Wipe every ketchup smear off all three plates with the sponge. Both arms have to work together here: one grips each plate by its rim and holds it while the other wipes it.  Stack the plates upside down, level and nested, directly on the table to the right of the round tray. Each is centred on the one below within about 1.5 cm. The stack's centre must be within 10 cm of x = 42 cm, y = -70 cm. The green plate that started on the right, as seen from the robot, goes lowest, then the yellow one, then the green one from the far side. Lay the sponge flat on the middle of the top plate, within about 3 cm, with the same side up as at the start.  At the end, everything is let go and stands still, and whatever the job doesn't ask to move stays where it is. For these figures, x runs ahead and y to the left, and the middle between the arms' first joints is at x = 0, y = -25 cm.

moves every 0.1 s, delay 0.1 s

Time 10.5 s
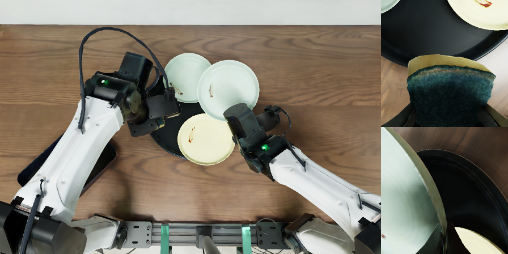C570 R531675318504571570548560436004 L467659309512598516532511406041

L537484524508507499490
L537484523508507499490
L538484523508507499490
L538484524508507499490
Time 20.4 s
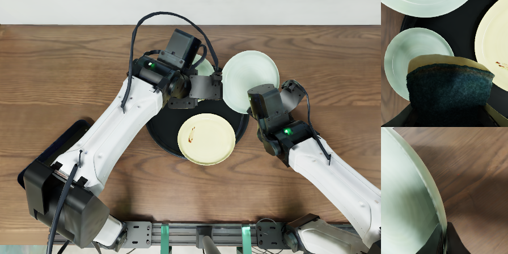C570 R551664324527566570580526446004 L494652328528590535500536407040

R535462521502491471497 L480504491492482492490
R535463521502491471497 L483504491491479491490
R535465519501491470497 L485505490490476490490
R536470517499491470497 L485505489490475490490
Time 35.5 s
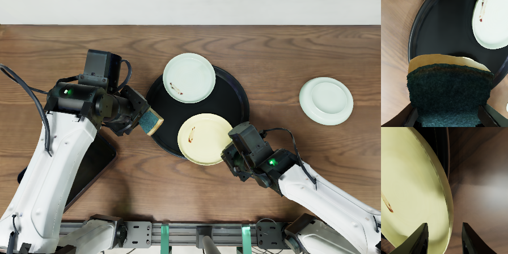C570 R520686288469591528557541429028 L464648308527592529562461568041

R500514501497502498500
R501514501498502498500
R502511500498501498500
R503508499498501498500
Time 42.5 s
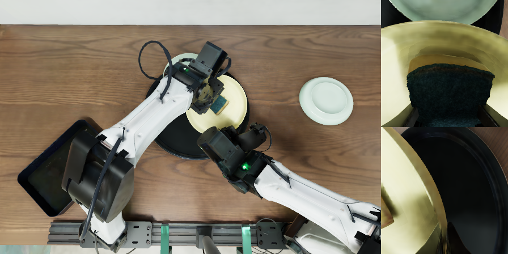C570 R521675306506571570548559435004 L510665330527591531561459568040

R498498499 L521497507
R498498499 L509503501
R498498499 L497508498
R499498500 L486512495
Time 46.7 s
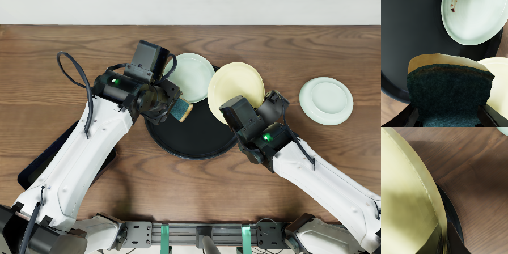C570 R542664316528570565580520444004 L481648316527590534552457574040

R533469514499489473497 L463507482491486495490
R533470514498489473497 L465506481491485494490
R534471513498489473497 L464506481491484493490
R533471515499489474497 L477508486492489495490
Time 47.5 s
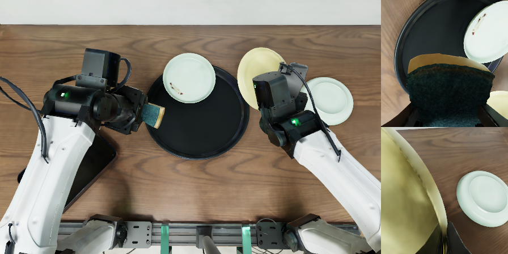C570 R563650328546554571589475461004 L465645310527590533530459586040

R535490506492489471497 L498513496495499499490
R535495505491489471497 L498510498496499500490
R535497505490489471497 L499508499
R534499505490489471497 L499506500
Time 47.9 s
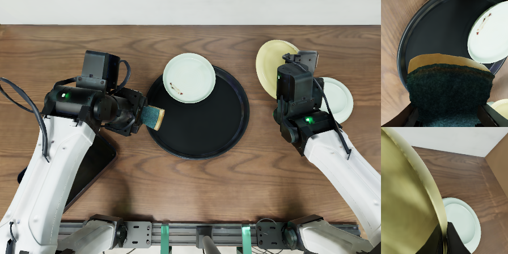C570 R573644334552543574583455468004 L464647309528591532529461587040

R531501506489488472497 L499505500
R529506507488488472497 L500504501
R528510510487487472497 L500502500
R527517512485487472497
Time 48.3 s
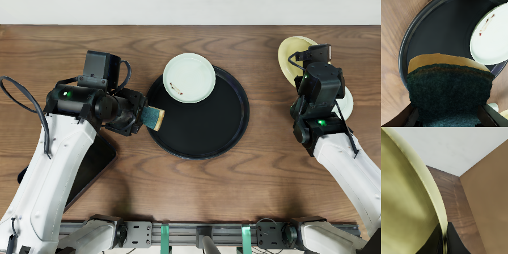C570 R588638338558526577567431473004 L464648309527591530529463588040

R526522513484487473497
R525522514485486473497
R524520515486485474497
R523521515486485474497
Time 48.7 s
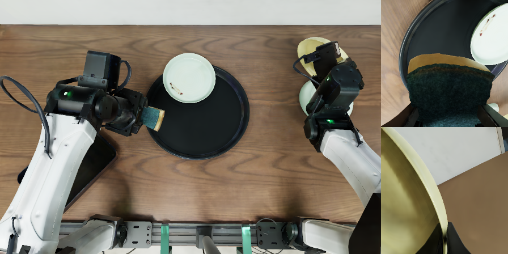C570 R599638343559516579549415481004 L464648309527591530529463588040

R521521516486485474497
R520520517487485474497
R520519518488485475497
R520514519489485475497
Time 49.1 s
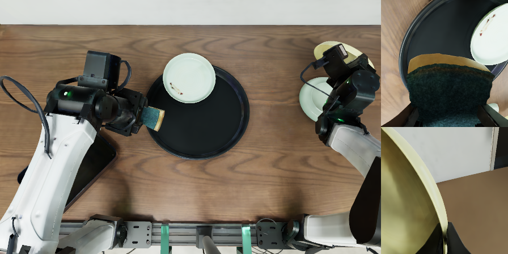C570 R611640347556508582526404491004 L464648309527591530529463588040

R520507521491484475497
R507510517495486482497
R495516511497489489497
R488523506497491495497
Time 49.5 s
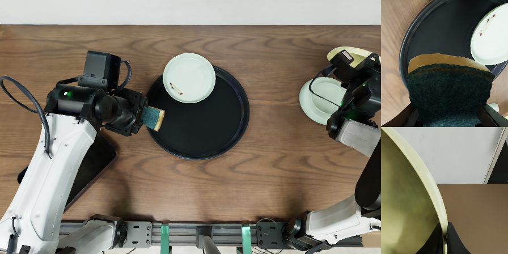C570 R622644352550502587502400502004 L464648309527591530529463588040

R488521502498493498497
R488522500498495500497
R489524498497496501497
R490526497496496502497
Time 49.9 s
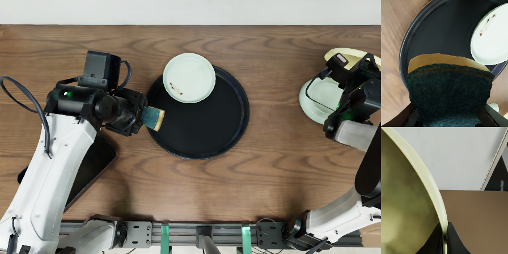C570 R621647354547499588497400501004 L464648309527591530529463588040

R490525496497496502497
R490523496498496501497
R489523496497496502497
R489524496496496502497
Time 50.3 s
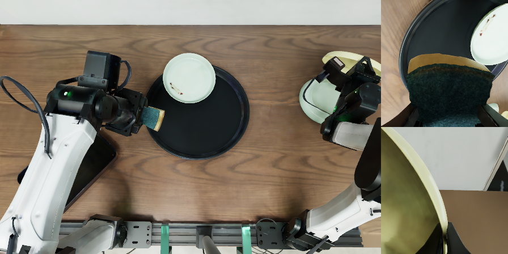C570 R621650353547499588497400501004 L464648309527591530529463588040

R490519497497496502497
R490516497498496502497
R490515497498496502497
R490514497498496502497
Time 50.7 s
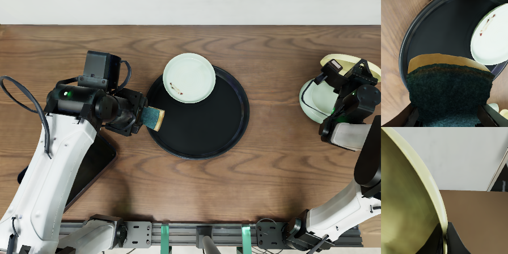C570 R621653353547500588497400502004 L464648309527591530529463588040

R490514497497496502497
R490513497497496502497
R492510498498497502497
R495506499
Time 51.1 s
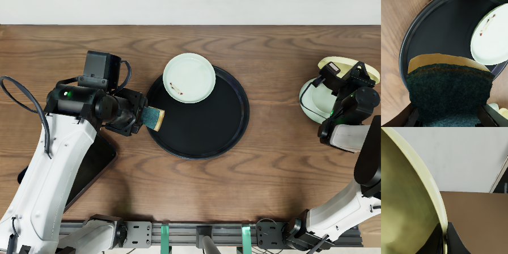C570 R620655352546502589498400503004 L464648309527591530529463588040

R497503500
R498501500
hold
hold
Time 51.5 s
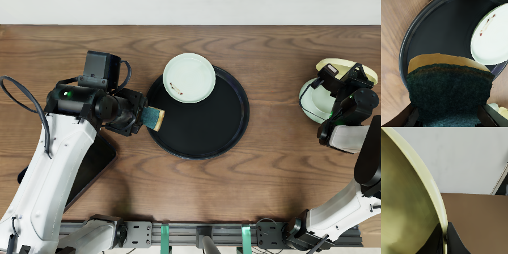C570 R619656352544503590498400504004 L464648309527591530529463588040

R496503495499500501514
R493506489497500502506
R489515479494499504508
R486514474494499504500
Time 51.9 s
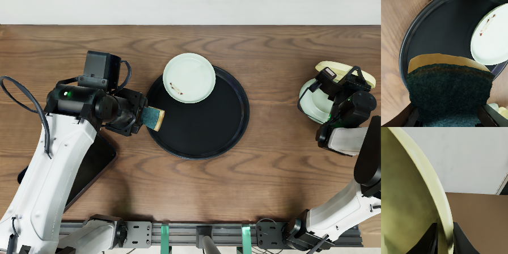C570 R618661349544507590501400508012 L464648309527591530529463588040

R485514472494499504507
R485513474495499504505
R489506483497499502500
R490508485498498502500
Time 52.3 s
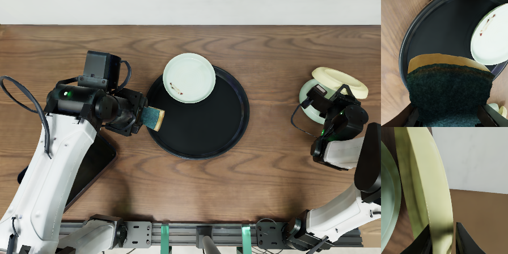C570 R614670341543518588506402517018 L464648309527591530529463588040

R490511484498498502500
R491512485498499502500
R491519484496499503500
R491527483495499504500
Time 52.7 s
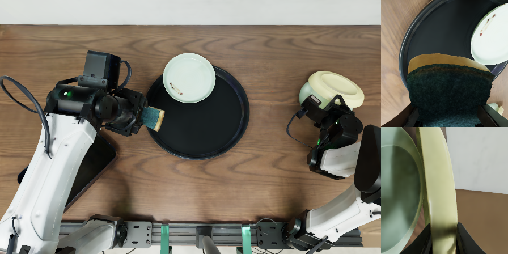C570 R611676334541524588509403522018 L464648309527591530529463588040

R491531483494499504500
R491524485495499503500
R492515486496500502495
R493511488496500502495
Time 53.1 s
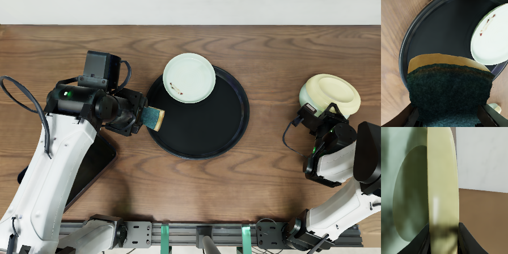C570 R608681329540526588511403524021 L464648309527591530529463588040

R494509490496500502495
R496508493495500502514
R497506494494500502505
R498497498496500501510
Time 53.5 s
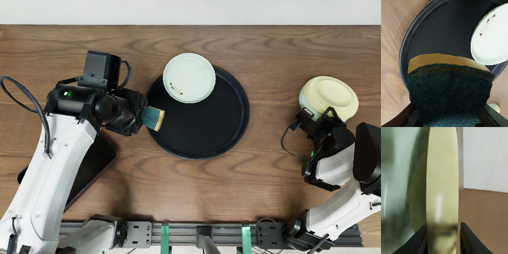C570 R607685326539532586513405529027 L464648309527591530529463588040

R500484503501500500506
R498485498497500502513
R495492491492500504509
R493494488490500505507
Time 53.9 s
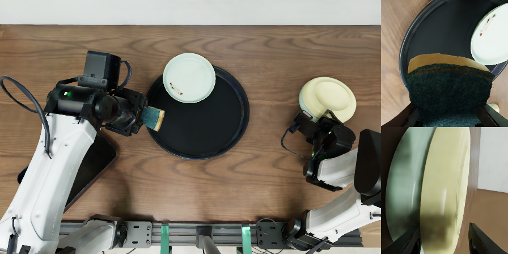C570 R606688324538542582517409538041 L464648309527591530529463588040

R491497486489500506500
R489495483488499507500
R489487482488499506500
R485466488492499505500
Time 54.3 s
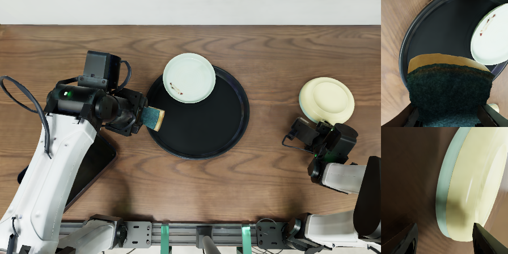C570 R602692315533563571526422557045 L464648309527591530529463588040

R481449496495500504500
R481435512500500502500
R483432520502502500500
R493450519503503499500
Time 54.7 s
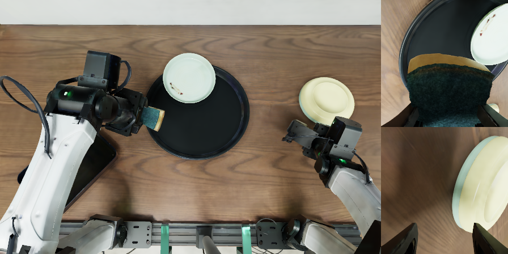C570 R593683310524576560530435570045 L464648309527591530529463588040

R501467513505504498500
R506480507504503497500
R504484504503502497500
R503484505503501497500
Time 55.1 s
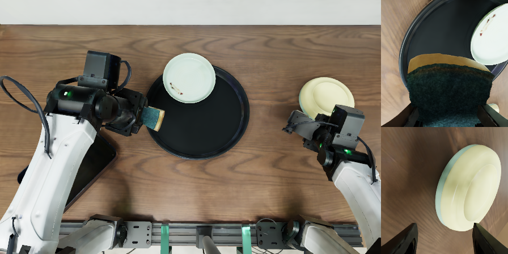C570 R591677312525576560532435569045 L464648309527591530529463588040

R503484505503501497500
R503485505504501498500
R502489504503501499500
R501495501
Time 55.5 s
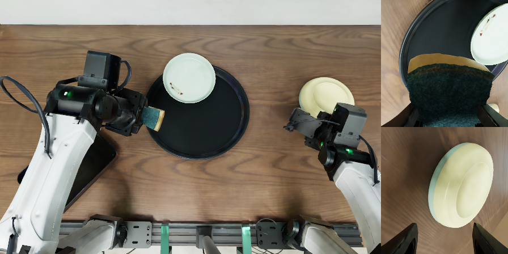C570 R592674313527574562531433567045 L464648309527591530529463588040

hold
hold
hold
R488499507498504506500
R477499514495509512500
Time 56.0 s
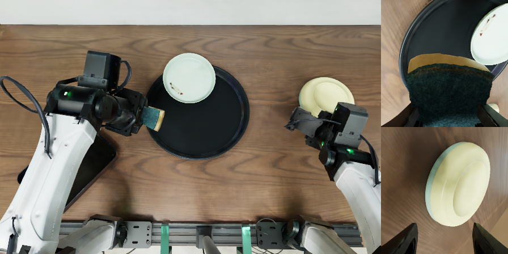C570 R592673314527574562531432567045 L464648309527591530529463588040

R470499521495514517495
R470503521494518520495
R470505519494520521495
R469504520494520521500
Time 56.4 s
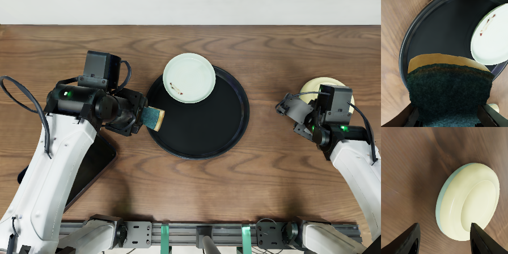C570 R581671319520582553548445568041 L464648309527591530529463588040

R468505521494520521500
R466506521493520522500
R464508521493519523500
R462509521493519523500
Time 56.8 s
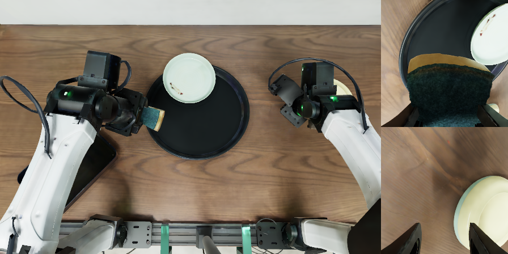C570 R571670326513589544569460561040 L464648309527592530529463588040

R461511520492518524495
R461513519491518524495
R460514519491518524495
R459515518491518524500
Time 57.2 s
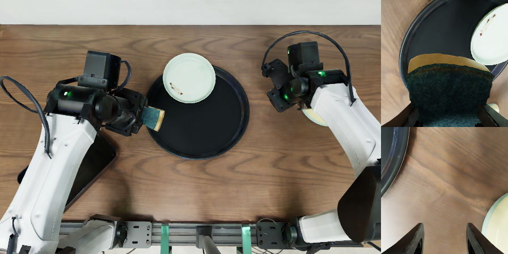C570 R562670332503593537583477551035 L464648309527592530529463588040

R459516518490517524500
R459517517489517525500
R459519517489517525500
R458520516489517525500
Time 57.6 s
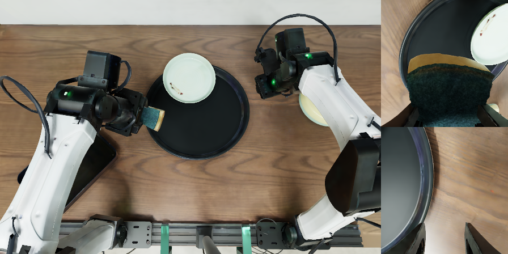C570 R549672340487594532594502534033 L464648309527592530529463588040

R458521515488516524495
R458521515488516524495
R470517509490511518500
R472516509491510517500
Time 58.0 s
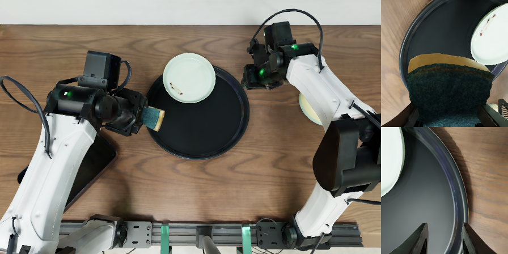C570 R537675346472592528595524518028 L464648309527592530529463588040

R473515511492510516500
R472516511492509516500
R479517505493506512500
R482516504493505511500
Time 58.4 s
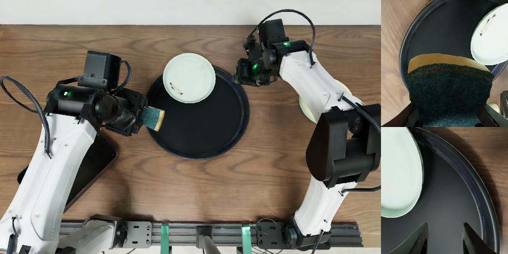C570 R530676349462589527593537506028 L464648309527592530529463588040

R484514505494505510500
R484515505494504509500
R485516504494503508500
R486516504495503508500
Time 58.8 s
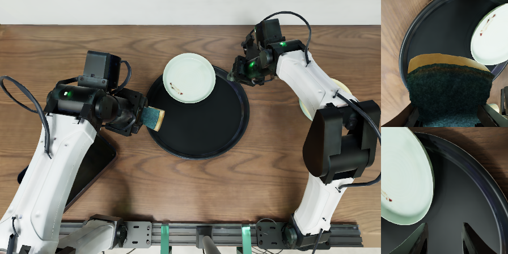C570 R527677351458587527590544500028 L464648309527592530529463588040

R486515504496503507500
R487515503495502507500
R488516501495502506500
R491516501496501505500
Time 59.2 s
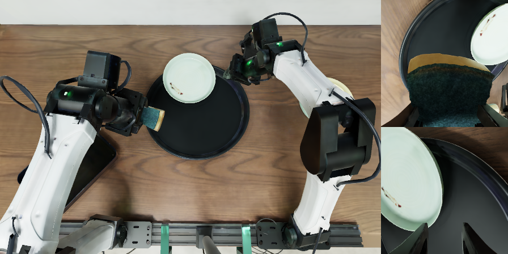C570 R524677353454584527587549495028 L464648309527592530529463588040

R494515499496500504500
R495516498496499503500
R496516498496498502500
R496516498496498502500
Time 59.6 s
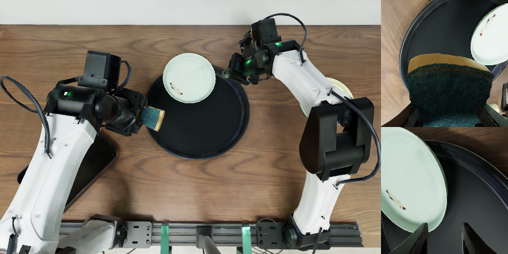C570 R523677353452584528586551494028 L464648309527592530529463588040

R497513498497498502500
R498506499
hold
hold
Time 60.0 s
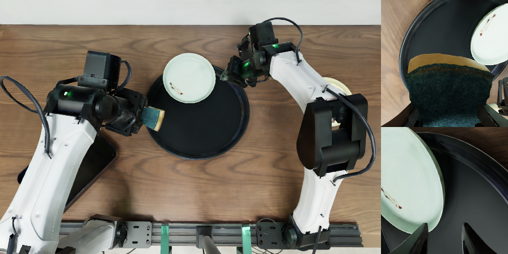C570 R522681353450584524585552493028 L464648309527592530529463588040

hold
hold
hold
hold
hold
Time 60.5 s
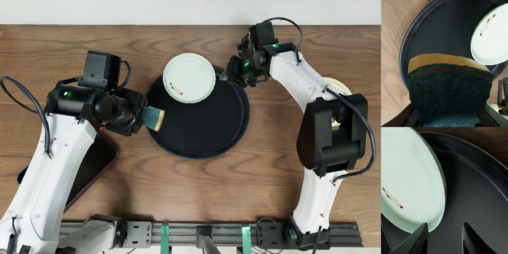C570 R521681353450583524585553493028 L464648309527592530529463588040

hold
R496508503
R490516506
R485522506
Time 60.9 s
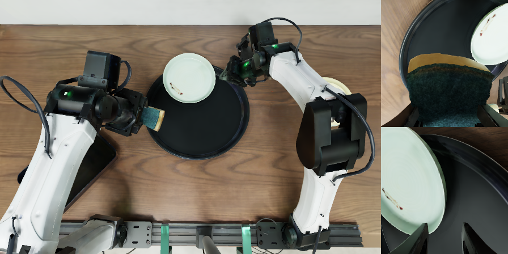C570 R521682354450583525585553494028 L464648309527592530529463588040

R483522504500501500500
R486513504
R490511502
R494513500497503499500
